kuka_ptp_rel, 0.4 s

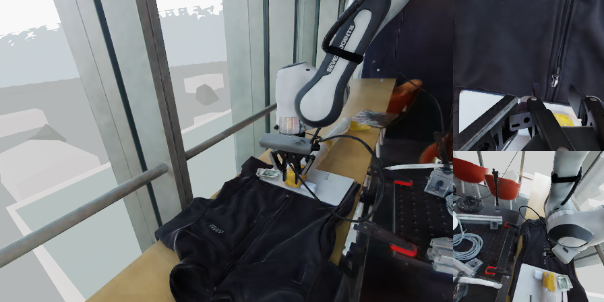R joints -1 37 2 -120 -5 157 88, 563 10 110, 0 -1 -100, 99 11 0, 34. Camera 322 596 508, 59 -69 -42, -78 -61 -9

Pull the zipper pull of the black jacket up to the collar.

PTP_REL {A1 -0.04, A2 1.01, A3 -0.04, A4 1.00, A5 0.37, A6 -0.24, A7 0.87}
GRIP(33.6)
